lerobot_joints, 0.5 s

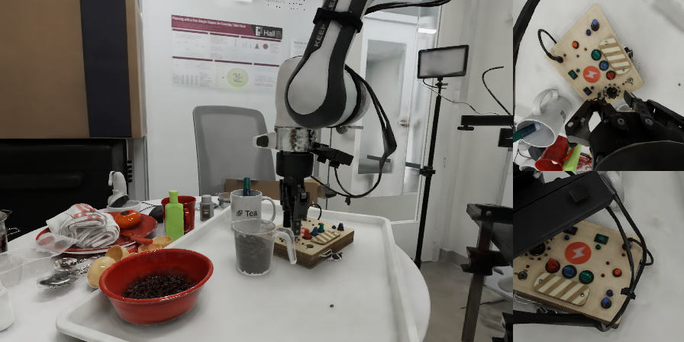R joints -8 43 -3 -121 5 164 -49, 539 -112 64, 0 -1 -100, -56 83 0, 45. Camera 361 491 293, 39 -90 -17, -92 -40 2
{"j1.pos": -8.2, "j2.pos": 42.6, "j3.pos": -3.0, "j4.pos": -121.2, "j5.pos": 4.9, "j6.pos": 164.3, "j7.pos": -49.2, "grip.pos": 54}

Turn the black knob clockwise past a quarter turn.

{"j1.pos": -8.5, "j2.pos": 43.6, "j3.pos": -2.8, "j4.pos": -120.5, "j5.pos": 5.3, "j6.pos": 164.7, "j7.pos": -48.9, "grip.pos": 55}
